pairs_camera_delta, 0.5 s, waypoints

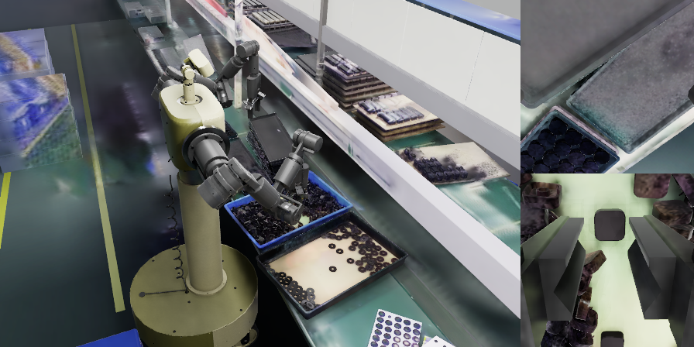R 146 138 1971, 0 82 58, -96 16 -21, 23. L -30 -288 2301, 0 84 53, -37 50 -78, 78. Camera 1267, 0 -83 -56

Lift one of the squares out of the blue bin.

R: position x=-2 y=+20 z=+14 rotation rx=-0.1 ry=-0.2 rz=+0.1 grip=+1 | L: rotation rx=+0.0 ry=+0.0 rz=+0.1
